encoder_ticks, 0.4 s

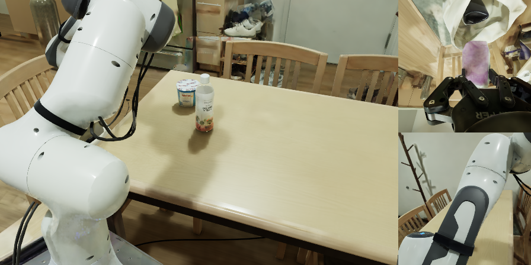R joints 6 48 44 -109 5 171 -58, 470 569 99, 1 62 -79, -100 5 3, 56. Camera -225 -425 732, 67 45 -58, 56 -83 0
2120,2589,2544,806,2106,3992,1391,56

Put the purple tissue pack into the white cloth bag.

2218,2782,2487,956,2071,4068,1356,17
